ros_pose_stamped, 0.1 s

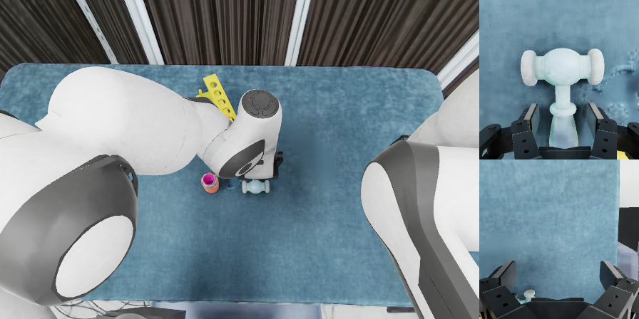R 324 -255 300, -1 -2 -100, -100 0 1, 85. L 458 -12 27, 0 0 -100, -10 99 0, 50. Camera 137 -12 849, 39 5 -92, 9 -100 -2
right_pose: {position: {x: 0.3237, y: -0.2546, z: 0.2998}, orientation: {x: 0.707, y: -0.707, z: 0.003, w: 0.013}}
right_gripper: {position: 0.0850}
left_pose: {position: {x: 0.4579, y: -0.0123, z: 0.0271}, orientation: {x: 0.051, y: -0.999, z: 0.000, w: 0.001}}
left_gripper: {position: 0.0499}

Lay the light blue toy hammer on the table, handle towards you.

right_pose: {position: {x: 0.3236, y: -0.2546, z: 0.2998}, orientation: {x: 0.707, y: -0.707, z: 0.003, w: 0.013}}
left_pose: {position: {x: 0.4579, y: -0.0126, z: 0.0274}, orientation: {x: 0.051, y: -0.999, z: 0.001, w: 0.001}}
left_gripper: {position: 0.0457}
